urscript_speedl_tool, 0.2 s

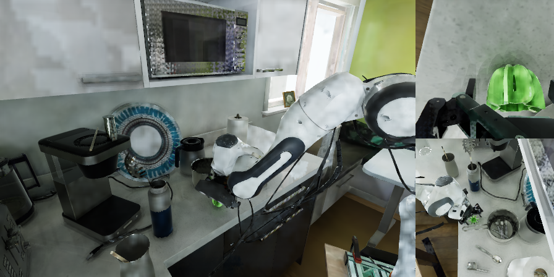R 44 565 711, -5 95 31, -86 -20 48, 85. Camera 586, 0 36 93, 100 1 0

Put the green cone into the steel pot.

speedl(in_tool([-0.001, -0.001, 0.002, 0.00, 0.00, 0.00]), a=5)
rq_move(5)
